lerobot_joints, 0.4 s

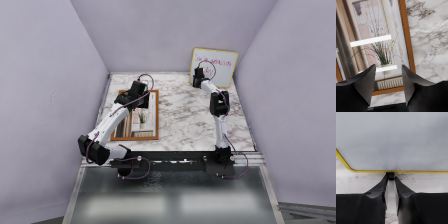R joints 12 141 115 -19 13 12, 609 -213 31, 71 -9 -70, -12 -99 0, 13. L joints -27 73 73 -50 -11 -14, 296 187 218, 65 -10 -75, -15 -99 0, 48. Camera -187 38 959, 49 -1 -87, 0 -100 1
{"right_j1.pos": 11.9, "right_j2.pos": 141.1, "right_j3.pos": 115.0, "right_j4.pos": -19.4, "right_j5.pos": 13.0, "right_j6.pos": 12.3, "right_grip.pos": 15, "left_j1.pos": -26.8, "left_j2.pos": 72.8, "left_j3.pos": 72.5, "left_j4.pos": -49.6, "left_j5.pos": -10.9, "left_j6.pos": -14.1, "left_grip.pos": 56}

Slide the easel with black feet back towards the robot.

{"right_j1.pos": 12.5, "right_j2.pos": 133.5, "right_j3.pos": 103.1, "right_j4.pos": -13.9, "right_j5.pos": 11.6, "right_j6.pos": 10.7, "right_grip.pos": 0, "left_j1.pos": -26.8, "left_j2.pos": 72.8, "left_j3.pos": 72.5, "left_j4.pos": -49.6, "left_j5.pos": -10.9, "left_j6.pos": -14.1, "left_grip.pos": 57}
